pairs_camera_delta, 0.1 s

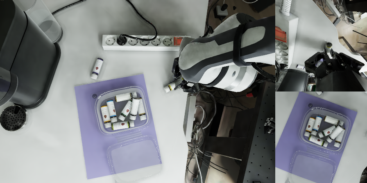R 136 -26 798, -34 38 86, 46 86 -20, 23. Camera 798, 0 -20 -98

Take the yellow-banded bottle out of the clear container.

position x=-15 y=-11 z=-4 rotation rx=+0.4 ry=-1.6 rz=+0.8 grip=-23
